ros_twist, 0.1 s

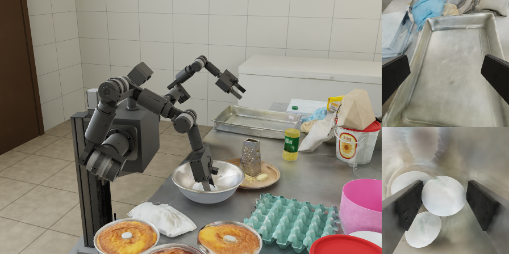R 476 -301 54, 27 -1 -96, -2 -100 0, 50. L 526 614 193, 78 -2 -62, -14 -98 -15, 86. Base. Head 0 44. Camera 660 -1646 806, -18 92 -34, 98 19 0

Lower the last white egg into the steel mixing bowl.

right_twist: {linear: {x: 0.002, y: -0.001, z: -0.026}, angular: {x: 0.00, y: 0.00, z: 0.00}}
right_gripper: {position: 0.047}
left_twist: {linear: {x: 0.000, y: 0.000, z: 0.000}, angular: {x: 0.00, y: 0.00, z: 0.00}}
left_gripper: {position: 0.086}
cmd_vel: {linear: {x: 0.000, y: 0.000}, angular: {z: 0.00}}
head: {pan: 0.00, tilt: 0.00}
